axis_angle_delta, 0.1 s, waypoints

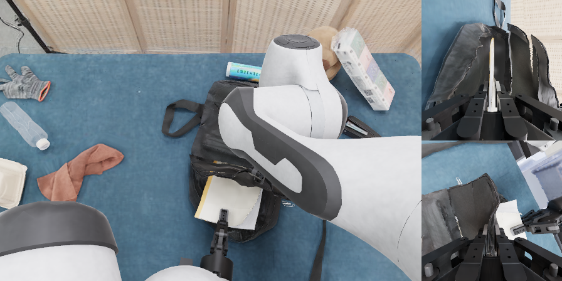R 348 -91 193, -39 3 -92, -80 48 35, 7. L 262 -13 87, 93 -10 -36, 36 -3 93, 8. Camera 160 13 884, 36 2 -93, 5 -100 0

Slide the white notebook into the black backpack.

right position: 0.0 0.0 0.1; rotation: 0.51 -0.62 -0.59 0.1; gripper: 0.0
left position: 6.6 -1.2 -1.7; rotation: 0.14 0.99 0.05 6.5; gripper: 0.0
